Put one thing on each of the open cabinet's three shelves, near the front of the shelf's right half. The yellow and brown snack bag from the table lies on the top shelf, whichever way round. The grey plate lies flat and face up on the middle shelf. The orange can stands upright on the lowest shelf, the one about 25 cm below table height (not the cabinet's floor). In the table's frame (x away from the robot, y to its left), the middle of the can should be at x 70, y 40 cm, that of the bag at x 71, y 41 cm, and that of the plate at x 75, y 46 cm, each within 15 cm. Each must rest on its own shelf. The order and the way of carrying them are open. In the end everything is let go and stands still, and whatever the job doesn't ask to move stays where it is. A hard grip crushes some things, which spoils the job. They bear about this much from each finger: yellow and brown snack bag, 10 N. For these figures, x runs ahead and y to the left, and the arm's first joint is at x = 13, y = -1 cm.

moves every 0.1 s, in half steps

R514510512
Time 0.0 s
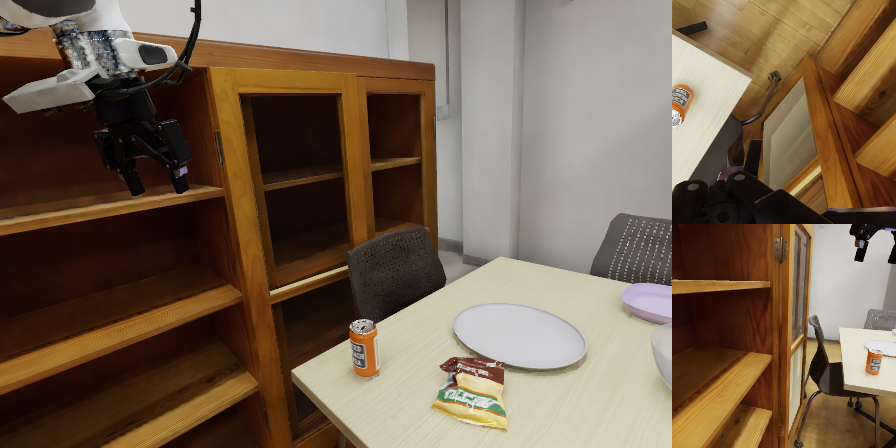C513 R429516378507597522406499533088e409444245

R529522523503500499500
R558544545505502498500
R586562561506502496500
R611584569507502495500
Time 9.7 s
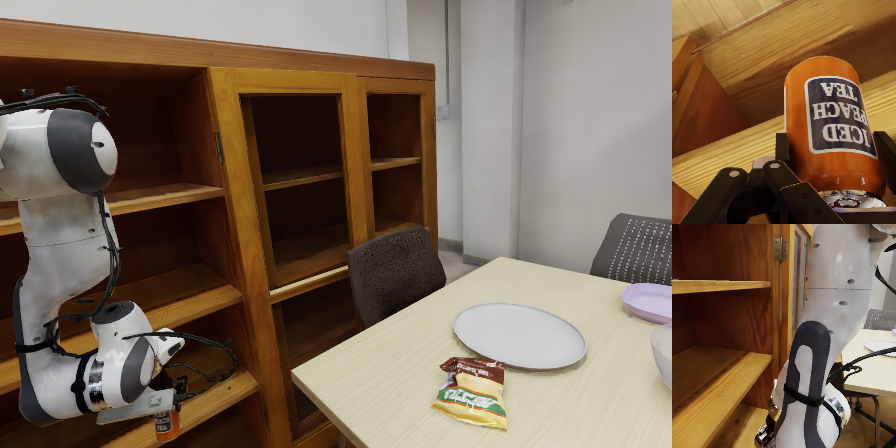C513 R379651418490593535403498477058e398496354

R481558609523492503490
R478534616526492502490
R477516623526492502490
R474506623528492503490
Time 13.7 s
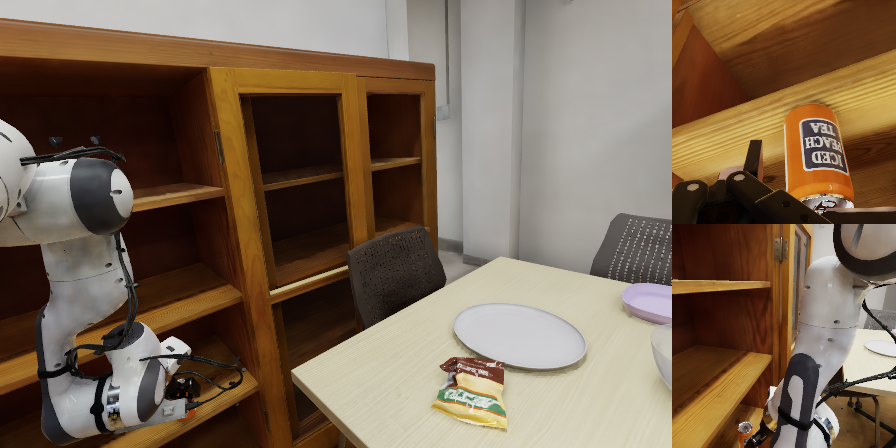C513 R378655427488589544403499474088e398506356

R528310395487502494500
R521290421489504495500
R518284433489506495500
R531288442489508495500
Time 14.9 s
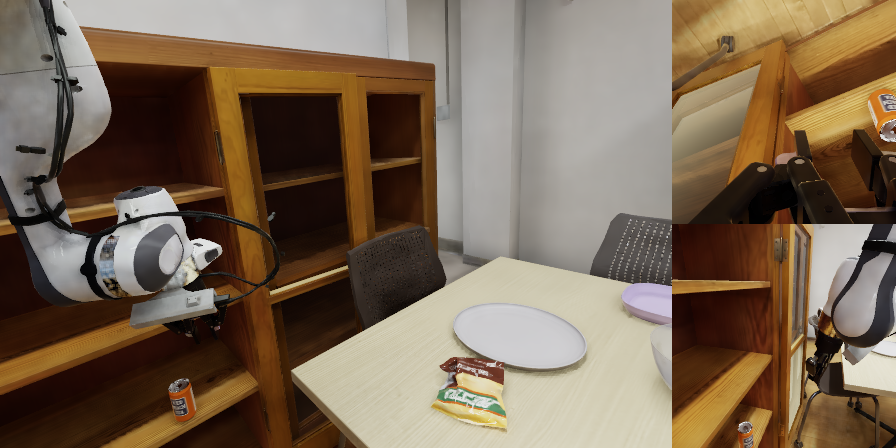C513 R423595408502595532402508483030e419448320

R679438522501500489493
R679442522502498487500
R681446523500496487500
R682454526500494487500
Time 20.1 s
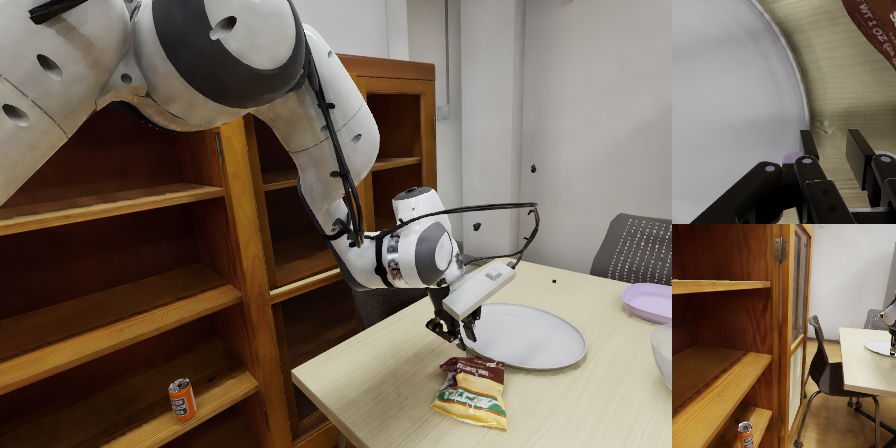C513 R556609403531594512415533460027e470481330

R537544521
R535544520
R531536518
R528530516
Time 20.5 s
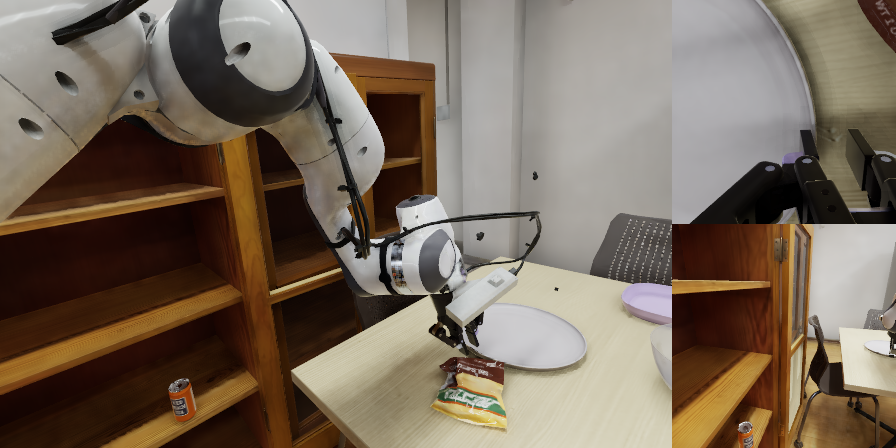C513 R558612404531594512415533460027e471484331

R526522515
R525518513
R523518512503500499474
R520516510503500499474
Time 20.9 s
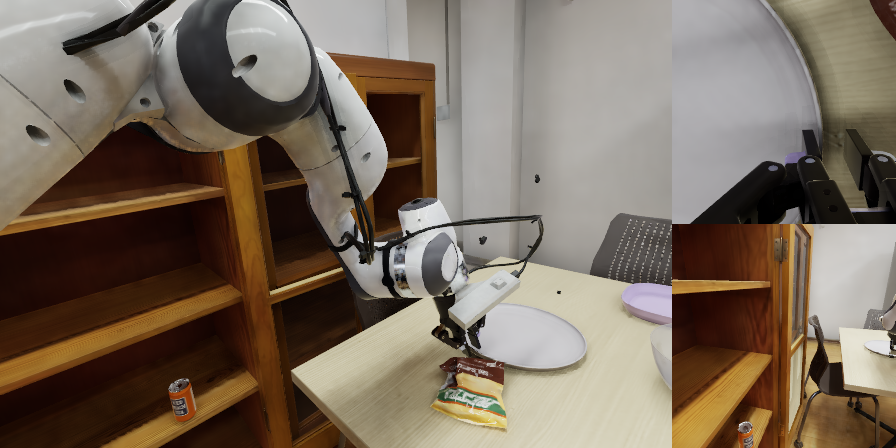C513 R560614404531594512415534460019e472486332

R514512512503500499477
R508504511502500501487
R502500510
R497498505
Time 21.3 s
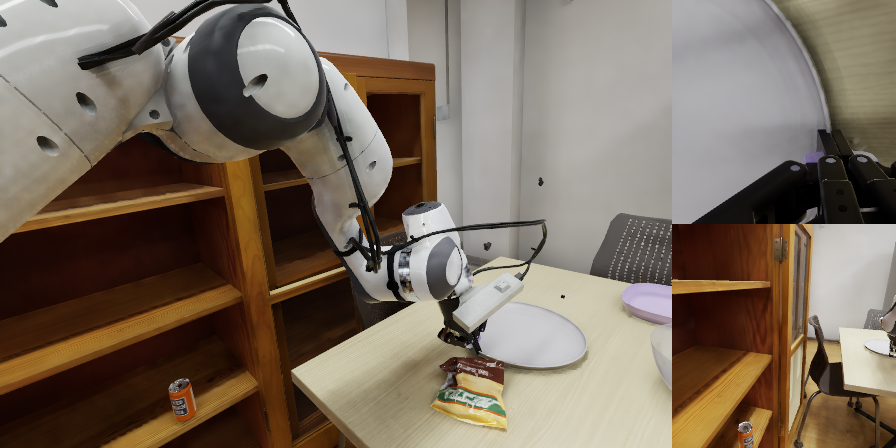C513 R562615406532594513415535461004e473489332

R495498502
R494498499
R492498498
R493498496
R493498496
R493498496
R493498496
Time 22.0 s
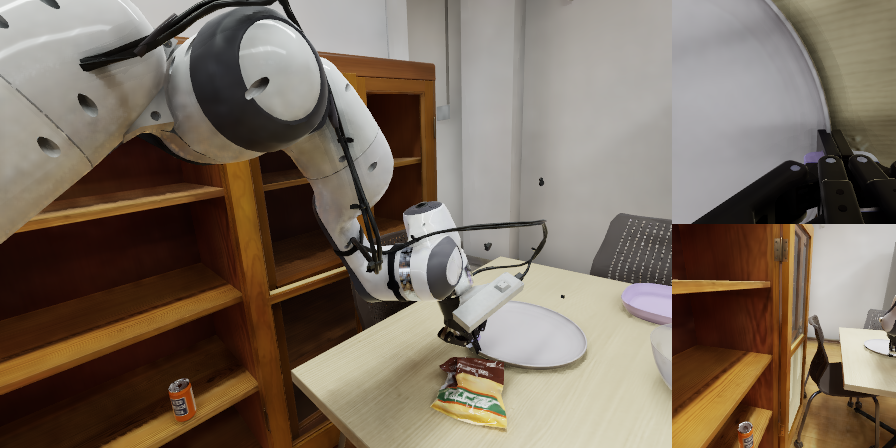C513 R562615406532594514415535461004e473489332

R495498497
R495498497
R495498497
R496498496
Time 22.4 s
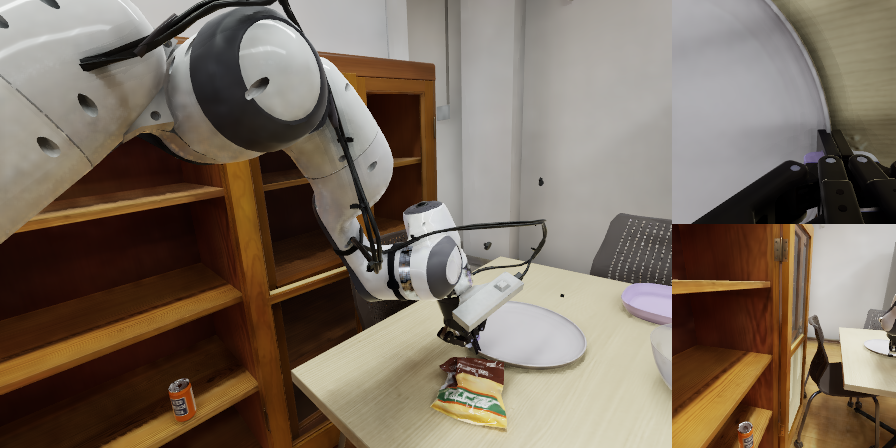C513 R562615406532594513415534461004e473489332

R496498496
R497498496
R497498496
R497498496
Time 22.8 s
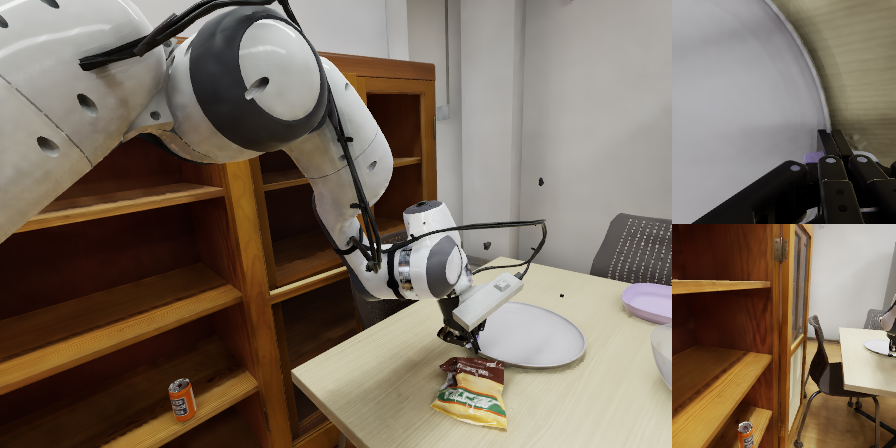C513 R561615406531594513415534461004e473489332

R497498496
R497498496
R497498496
hold
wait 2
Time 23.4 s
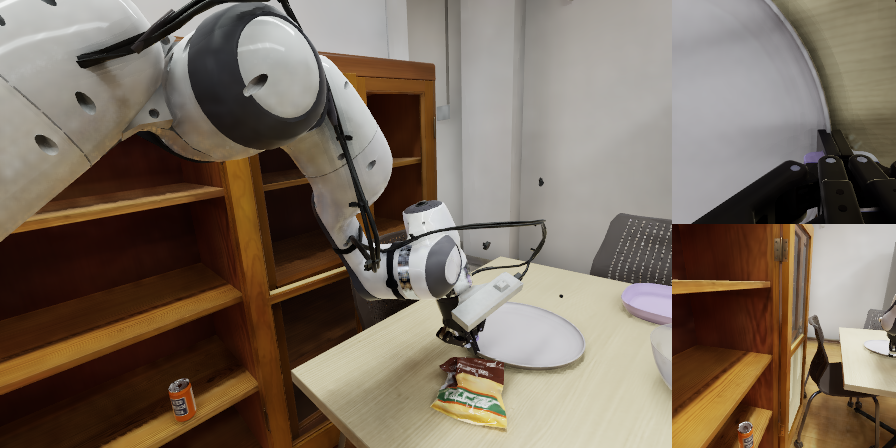C513 R561615405531594513414533461004e473488332

hold
R502476501
R504452502
R504420502
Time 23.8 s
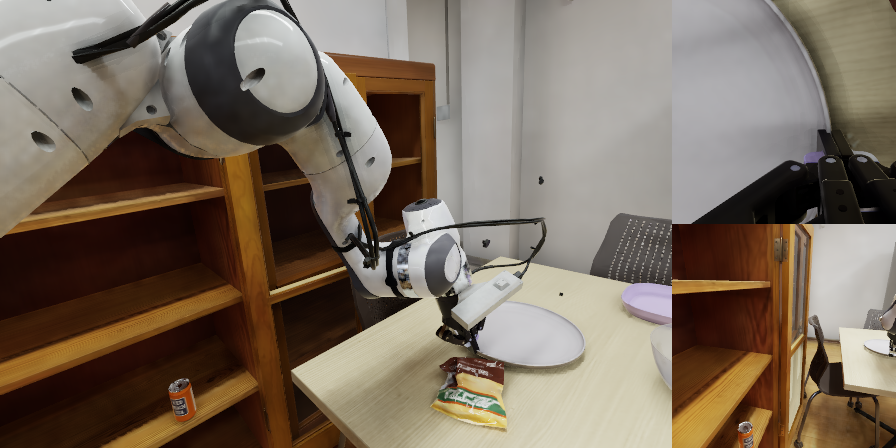C513 R561613405531594513414533461004e473487331

R504396502
R502394501
R501402498
R499434497
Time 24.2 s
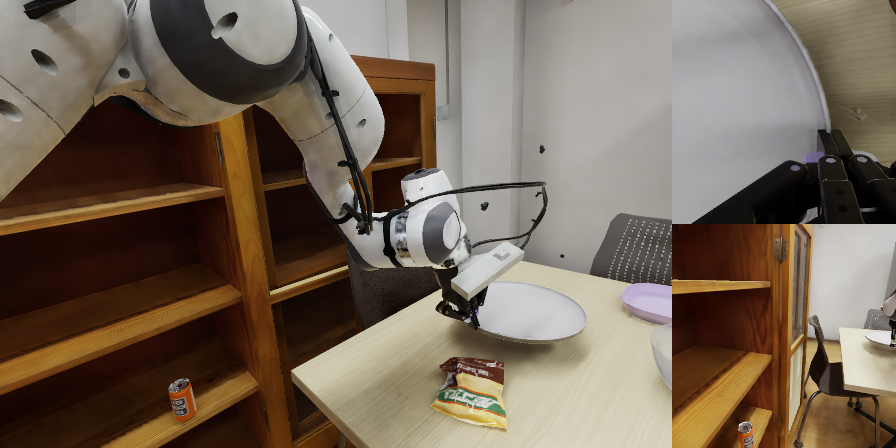C513 R561600406531594513414534461004e470479329

R499464497
R501486498
R503496499
R506496501
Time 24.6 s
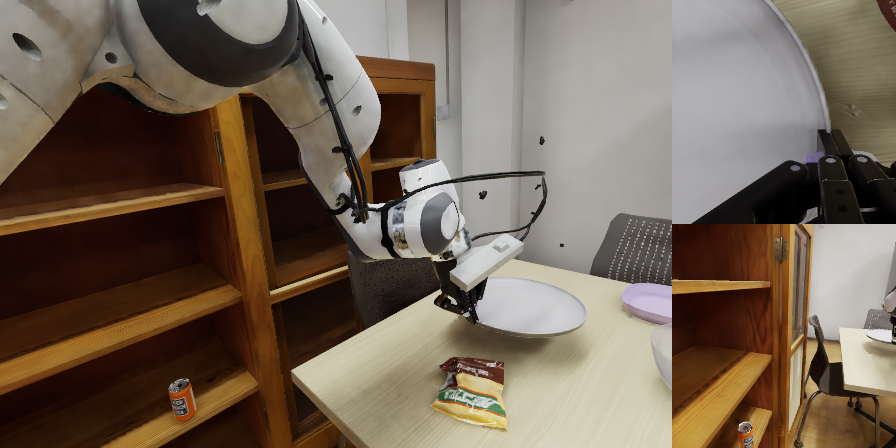C513 R560597405531594512414533461004e469476327

R507494504
R506494505
R506494505
R506496505
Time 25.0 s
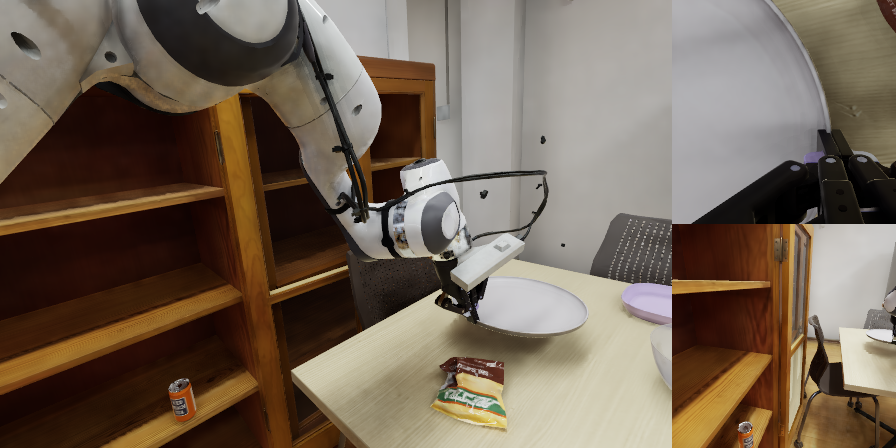C513 R560597405531594513414533461004e469476327

R504496504
R504498504
R504500504
R504500504
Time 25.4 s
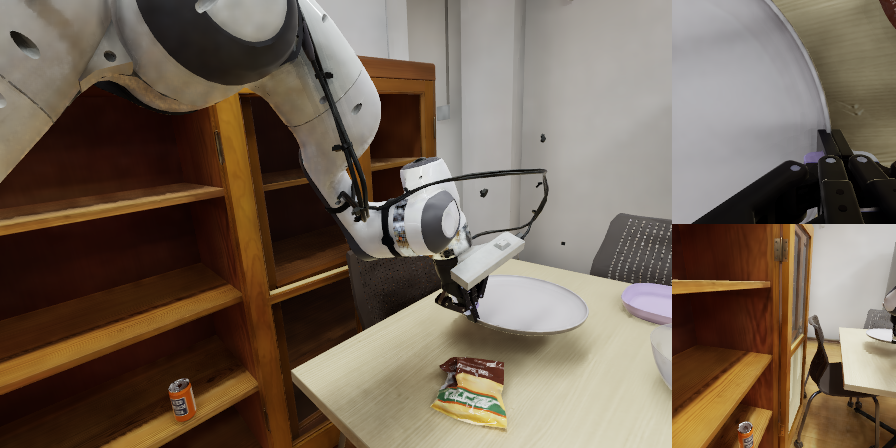C513 R561596405531594513414534461004e469476327

R503502504
R504502502
R502504501
R502504501
R479502492501494498497
R457500483501490498497
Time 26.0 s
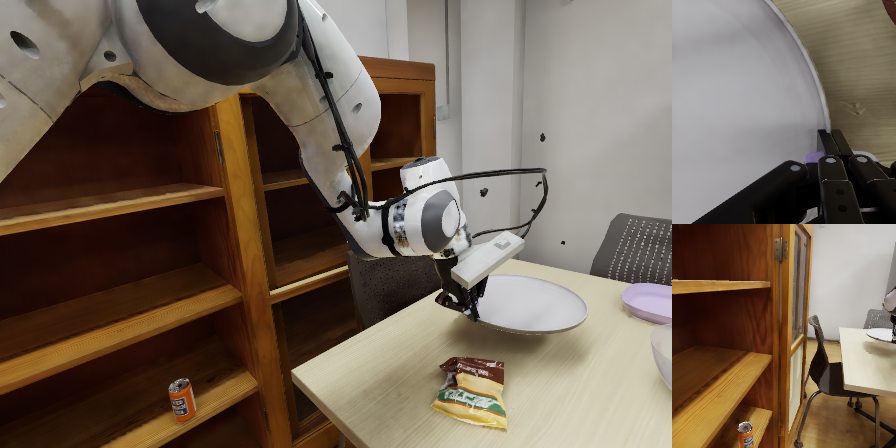C513 R560596406531594513415534460004e469475327

R413496463501482498497
R376488445501476498497
R342478428501470498497
R321468415499468497497
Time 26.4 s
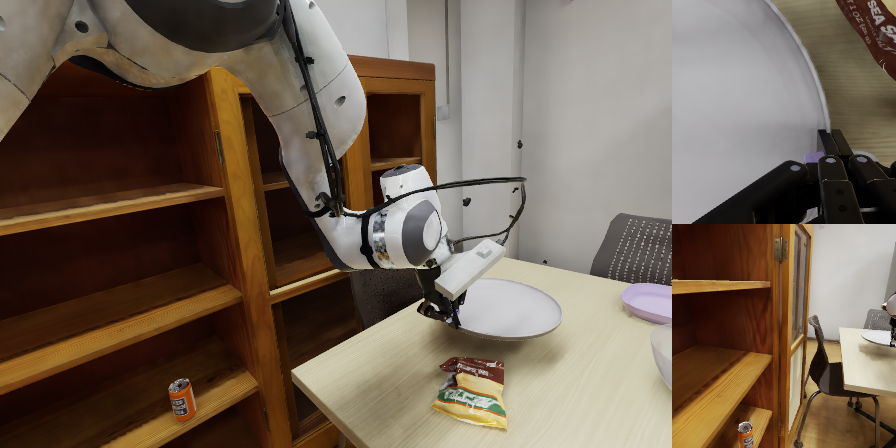C513 R547597402529594518420534451004e465469324

R309464407499466497497
R305462403499466497497
R306462401501466498497
R309462400501466498497
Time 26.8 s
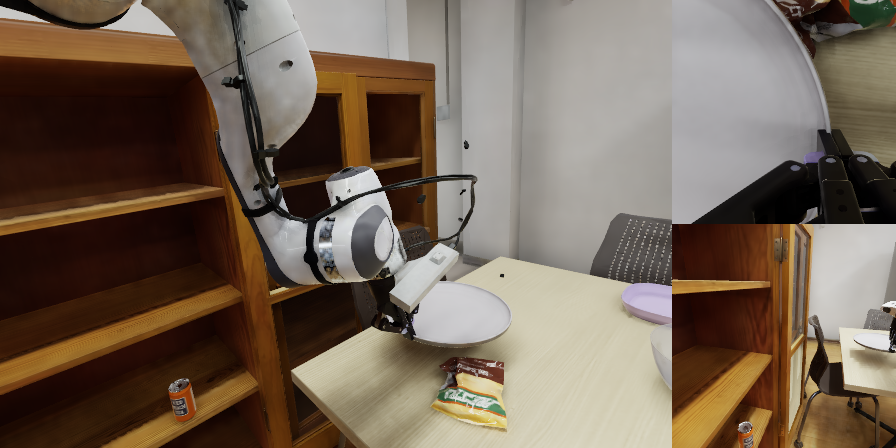C513 R525596394527594522428534439004e457458318

R312462402501466498497
R315462405501466498497
R313462418502464496497
R312464429504462497497
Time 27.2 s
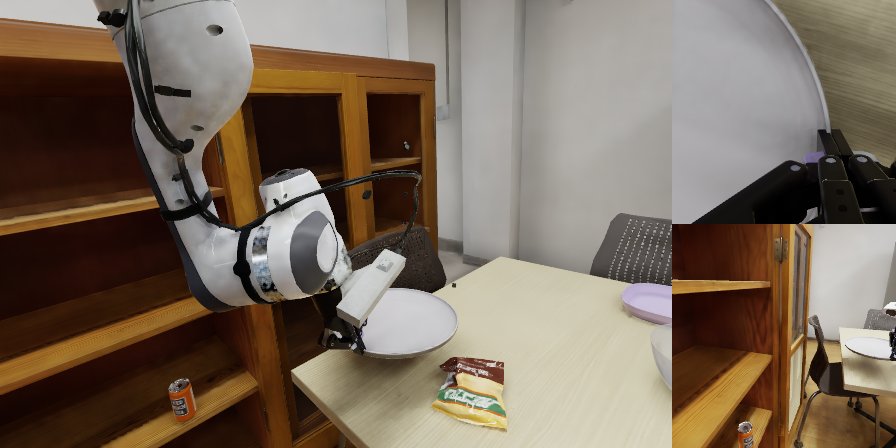C513 R497593382523594525443534425004e444448311

R309466449504462500497
R302468466505462503497
R303470487507462504497
R305472501507458504497
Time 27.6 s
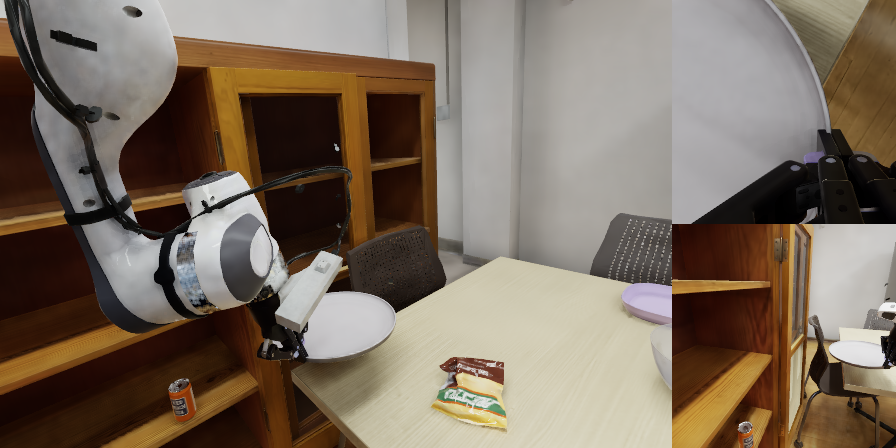C513 R474592378518594528458533416004e433443307

R304476512507456504497
R302480520507454504497e445482463
R301484522507452504497
R302486520506450505497
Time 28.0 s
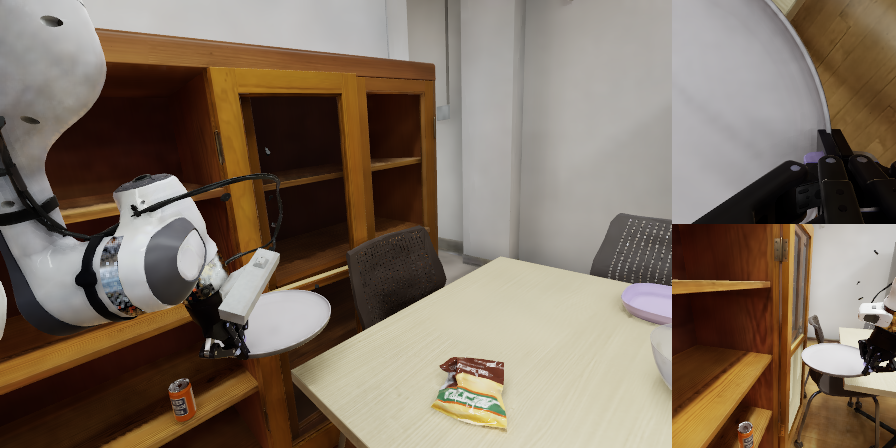C513 R443590382511594532481533408004e421441304

R309486516506450505497
R324486513506452505497
R327484514506454505497
R325484515505454507497
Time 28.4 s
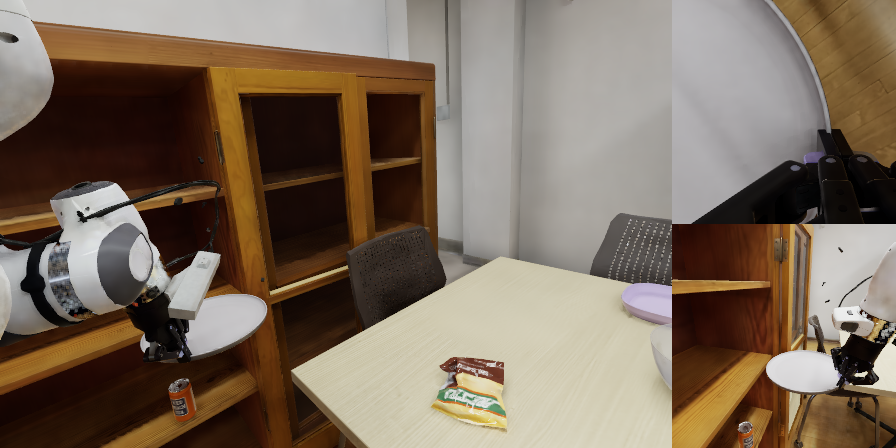C513 R416591384502594533506533406004e415441304

R331484534505456507497
R341484555505458507497
R369490578504466504497
R389498597502470501497
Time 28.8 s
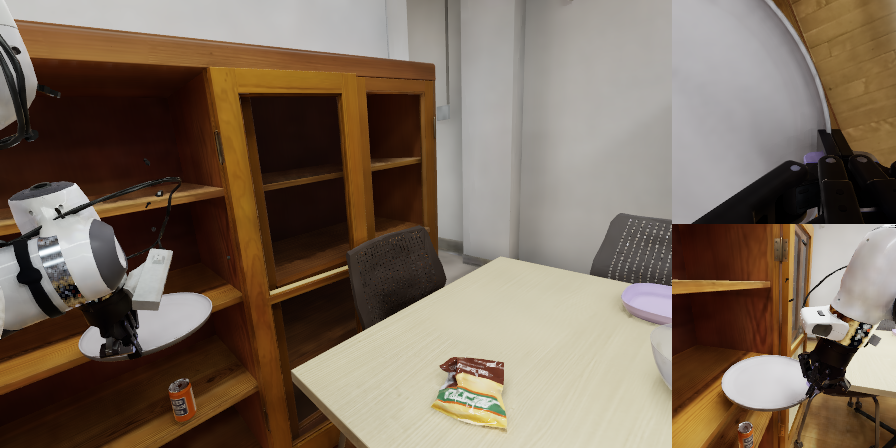C513 R392589389491593534526536410004e413442307

R403506615500476500497
R410514627500480500497
R417518635500480500497
R424522639499480502497
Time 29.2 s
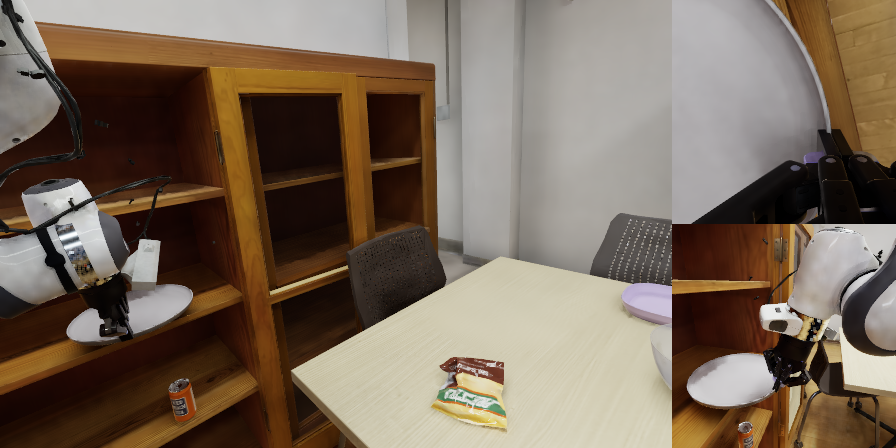C513 R378588405488593534537536414004e414447317

R427526638497482501497
R427526638497482501497
R435528622497486501497
R441528605498488504497
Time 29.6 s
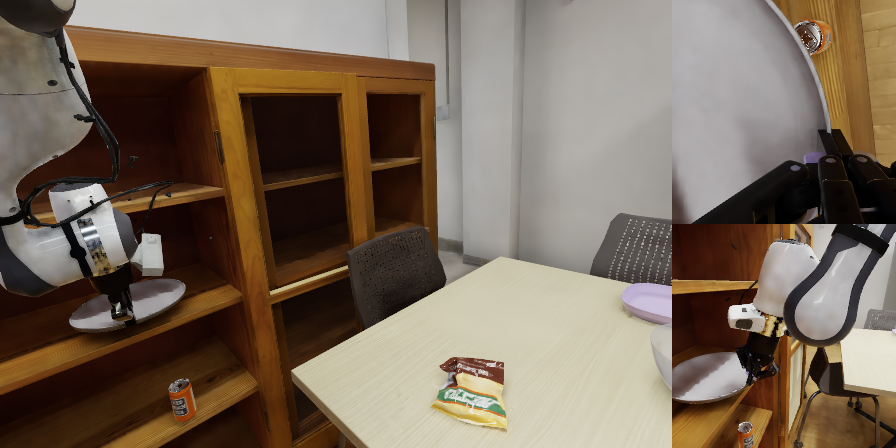C513 R368590423485593533545536418004e416454329

R459534573498492504497
R475540546
R488544523
R495544511
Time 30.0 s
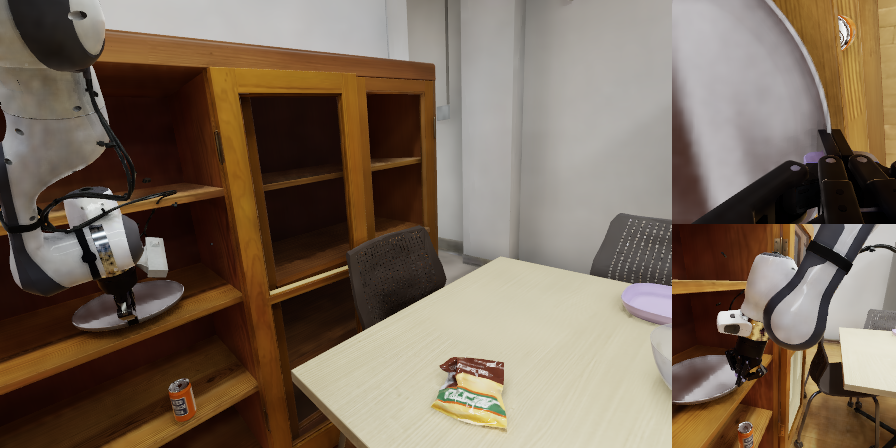C513 R365594430483593532547536419004e416460336

R496532507
R498520508
R498510508
R499506506
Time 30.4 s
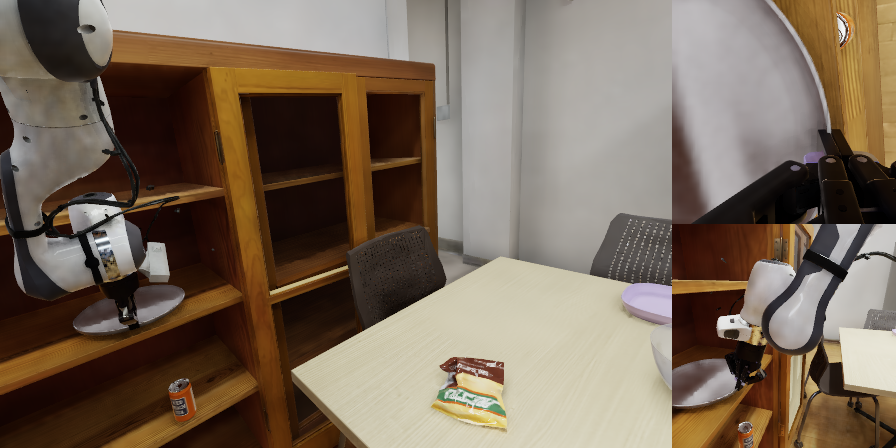C513 R364597430482594530547535419004e416462338

R500506504
R500506504
R498506504
R498504504
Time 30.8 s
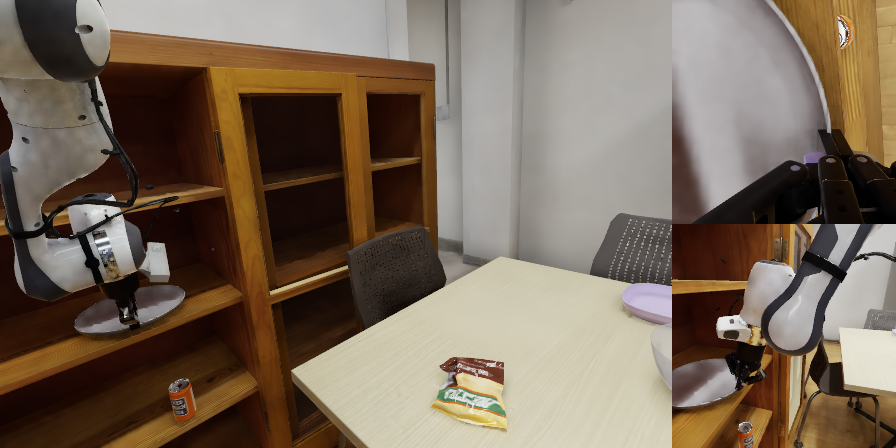C513 R364597431483594531547535419004e415462338

R496504503
R499502502
hold
hold
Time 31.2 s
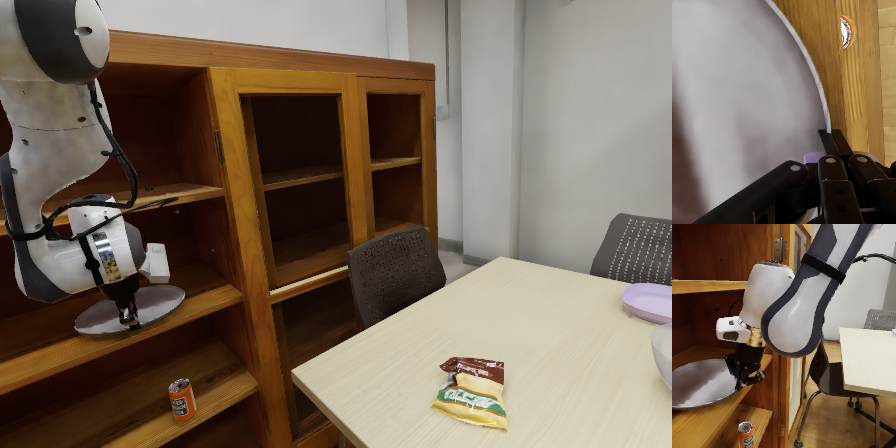C513 R364598431483593531547536419004e415463338

hold
hold
hold
R501498498500500500522
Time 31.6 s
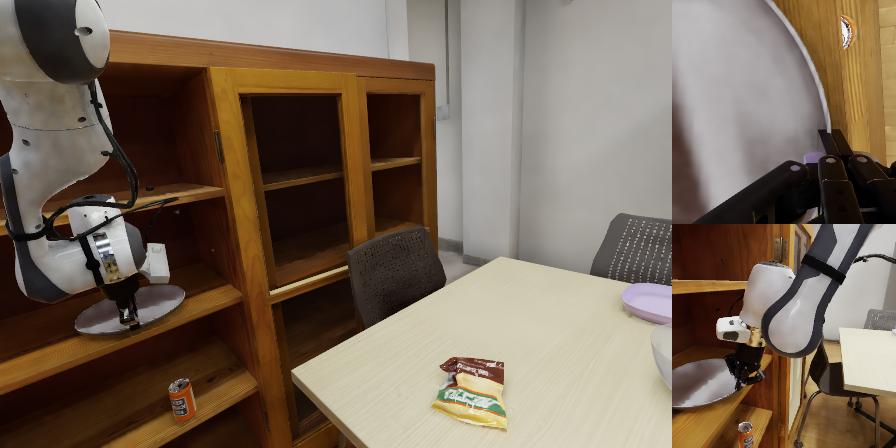C513 R364598431483593531547536419004e415463338

R501498498500500500522
R501500498498500499520
R502502496498500499510
R503502495
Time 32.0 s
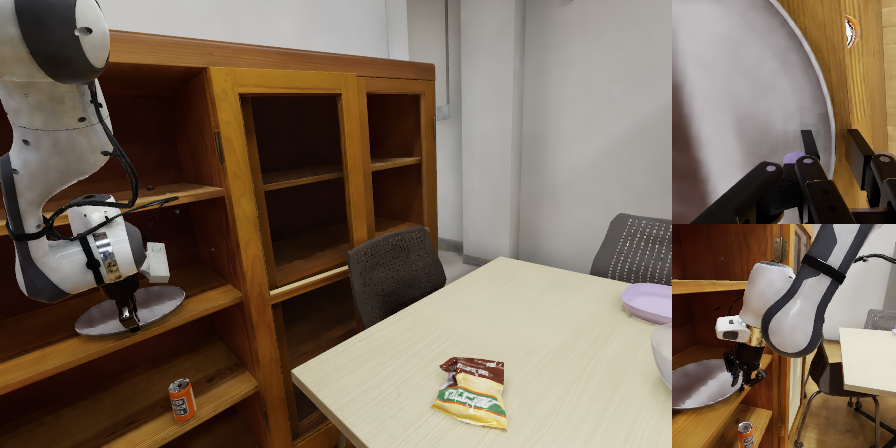C513 R364597431482593532547536419026e415463338

R503502495
R503502495
R503502495
R503502495
R503502495
R503502495
R503502495
R500502496
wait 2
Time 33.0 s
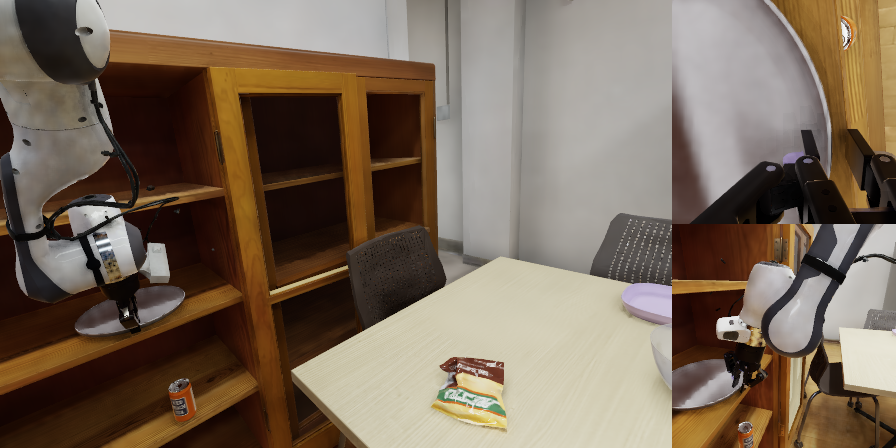C513 R364598431483593531547536419026e415463338

R503480490
R507462486
R514454458498504499500
R522450433496506496500
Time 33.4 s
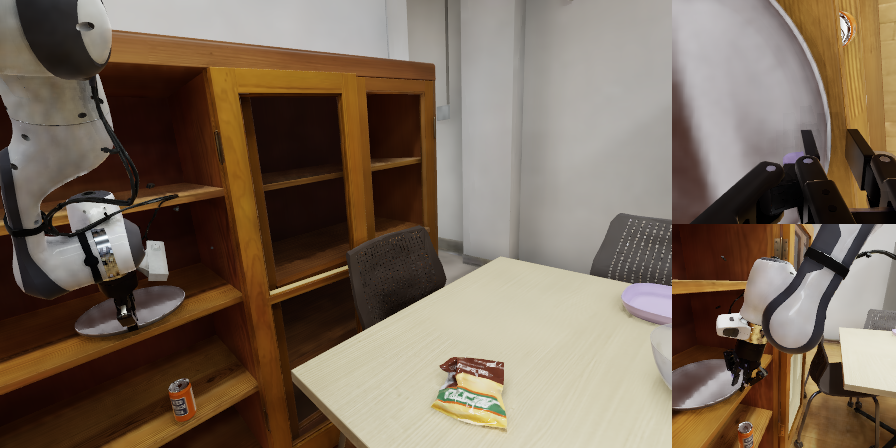C513 R364595429482593531546536419026e416460336

R528456382492514494500
R532460342489520495500
R556462325486538497525
R579460323485554499525
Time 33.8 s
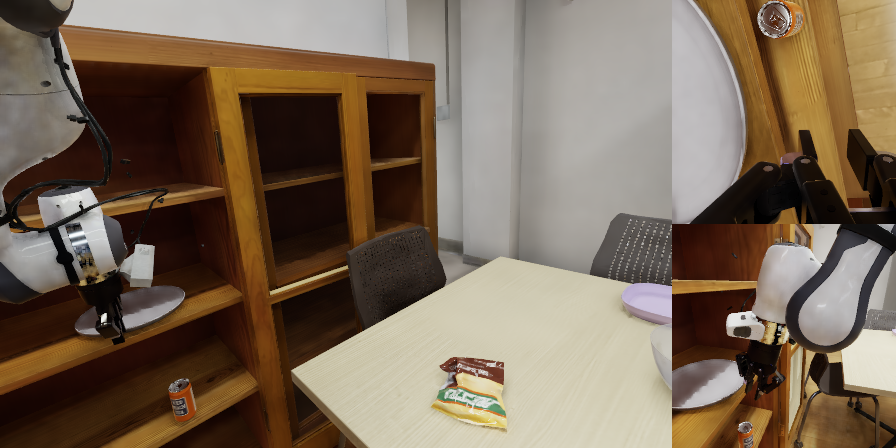C513 R368593410487596525538528412033e416452326

R608454368487570503522
R626452413491580504512
R640454461493586505500
R645458492495588506500
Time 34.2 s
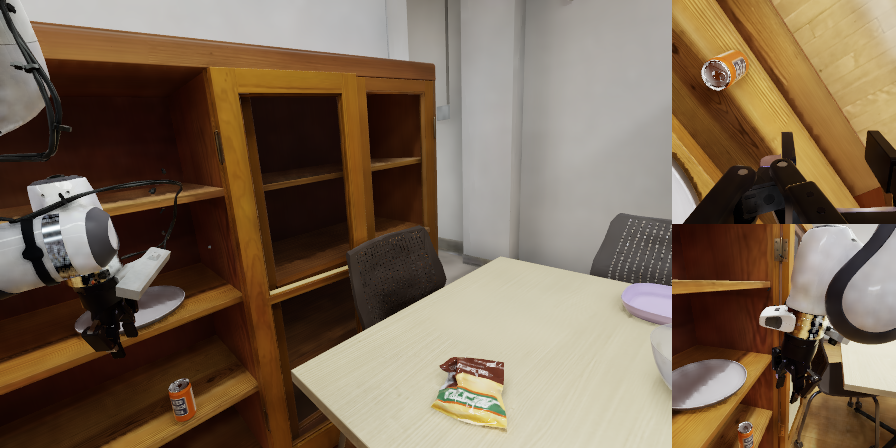C513 R385590397494597522502522402050e416444313

R643462509496590509500
R638466515496590509500
R632468517495590511500
R630468518495588511500
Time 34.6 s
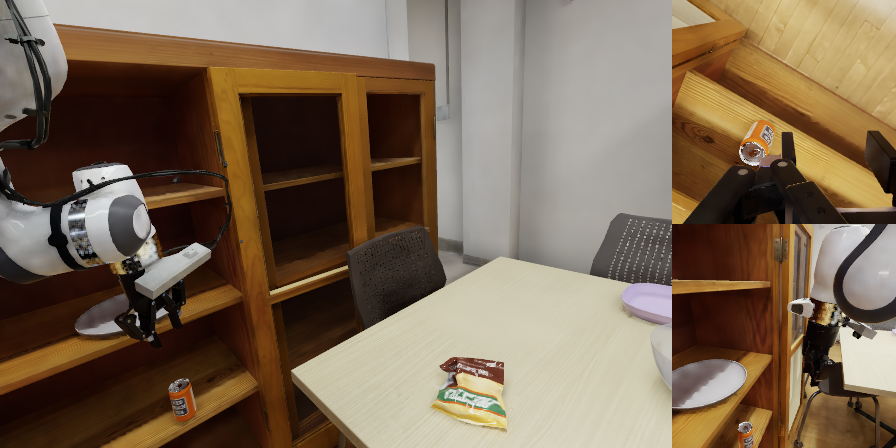C513 R407587398500598519459517411050e419442308

R629466520495588511500
R630466522495588511500
R632468521496590512500
R631470519496590512500
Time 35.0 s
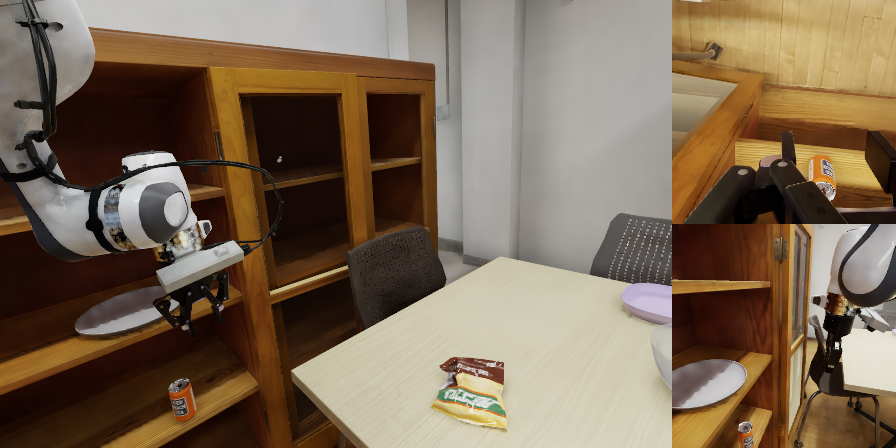C513 R427585399503599515424512436050e422442307

R634474513496588512500
R634476509496588512500
R636480505496588512500
R638484502499588511500
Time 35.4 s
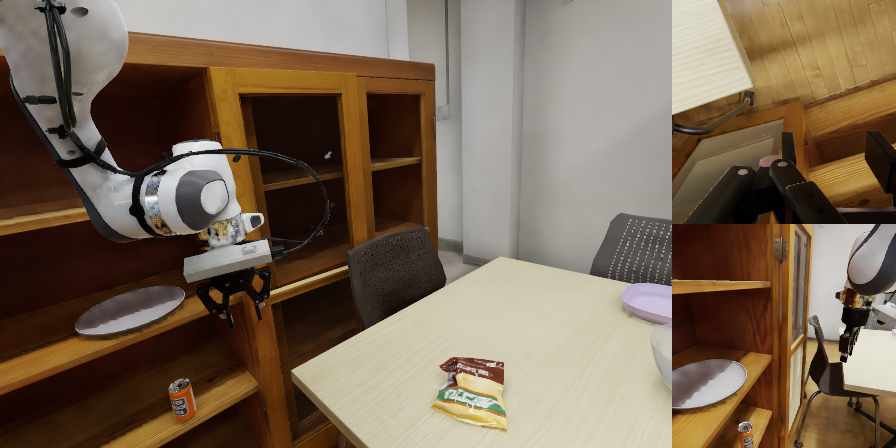C513 R445583398505599511405508470050e426442306

R641490495499590511500
R646496490499590511500e542512514
R652500482497588510500e545514518
R657504478497588510500
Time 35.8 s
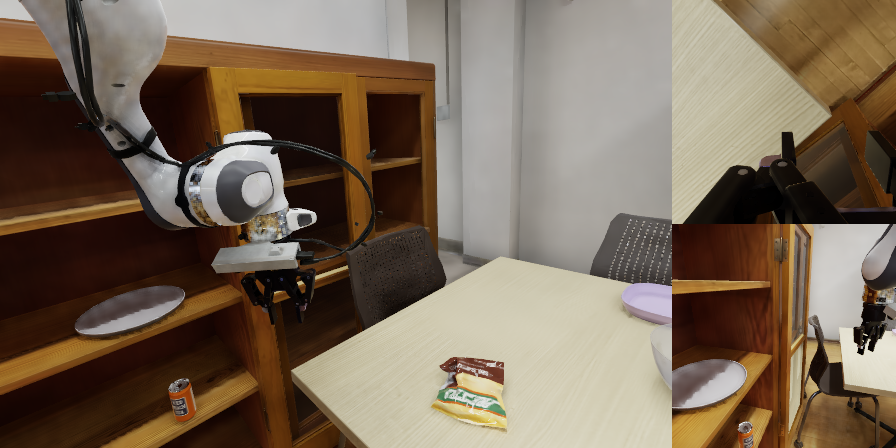C513 R467582393505600507401504514050e430442306

R659508472500588509500
R659510468500588509500
R662512462501588507500
R665512461501588507500
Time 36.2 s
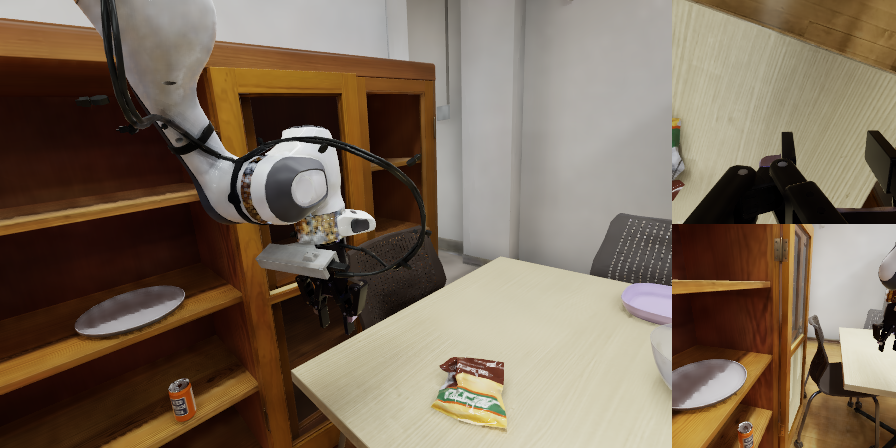C513 R494583384504600503420502560050e438444308

R667514460501588507500
R669514461501588507500
R671514462499588506500
R673516463499588506500
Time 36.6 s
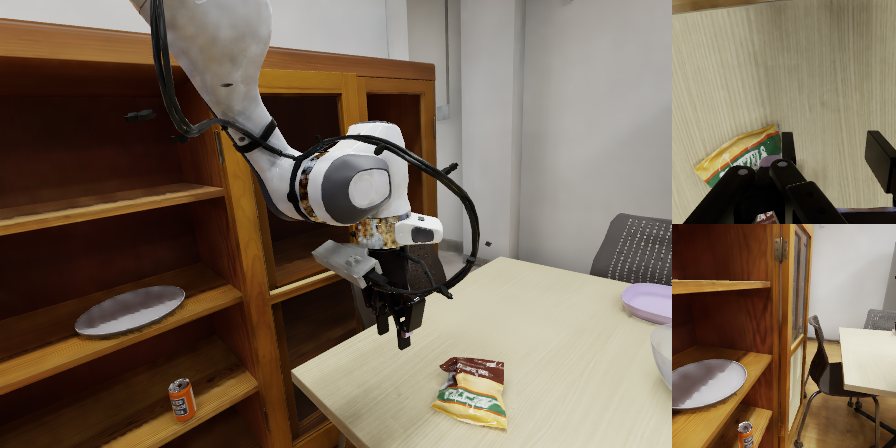C513 R518585374503600501453500588050e446448311

R672522469499588506500
R672530474499588506500
R671546485500588504500
R671560494501588503500
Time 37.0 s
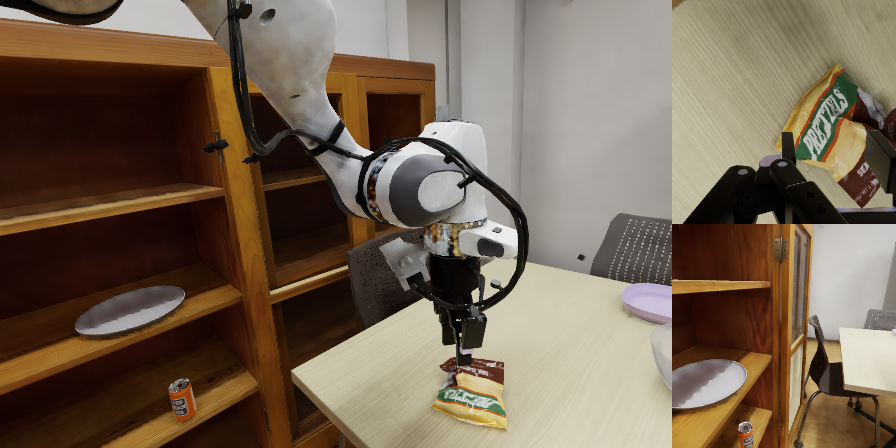C513 R541588365500600499497501600050e456456317

R658574505502582501500
R649584514502576501500
R621576522502560501500
R598564529500544500500
